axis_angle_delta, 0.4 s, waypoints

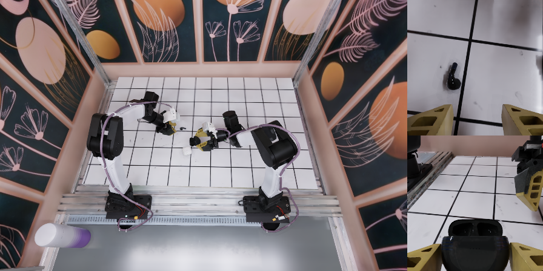R 266 -2 103, -14 97 -22, 99 14 -2, 50. L 363 124 60, 4 -62 -78, -99 -12 5, 34. Camera -186 -53 947, 49 2 -87, 1 -100 -2

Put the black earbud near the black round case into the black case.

right position: 0.1 0.0 0.1; rotation: 0.82 0.12 -0.55 0.3; gripper: 3.7
left position: 3.1 -1.2 -2.1; rotation: -0.73 -0.19 -0.65 9.6; gripper: 3.4
